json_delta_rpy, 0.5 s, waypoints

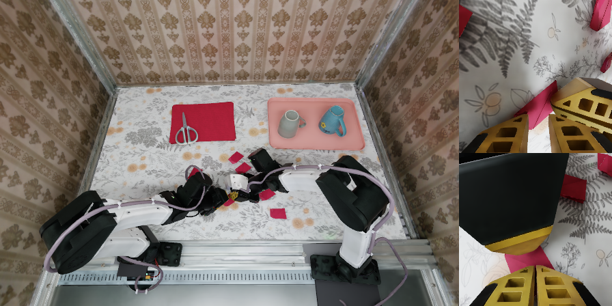R 209 52 15, -18 73 -66, 97 24 -1, 0. L 189 85 21, 35 -57 -74, 38 -63 67, 14. Camera -93 20 851, 49 6 -87, 8 -100 -2

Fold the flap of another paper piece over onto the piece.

{"right": {"position": {"x": -4.1, "y": 2.0, "z": 21.4}, "rotation": {"roll": -0.5, "pitch": -0.2, "yaw": 1.0}}, "left": {"position": {"x": -2.3, "y": 1.7, "z": -5.9}, "rotation": {"roll": 1.4, "pitch": 1.2, "yaw": -0.5}, "grip": 0.16}}
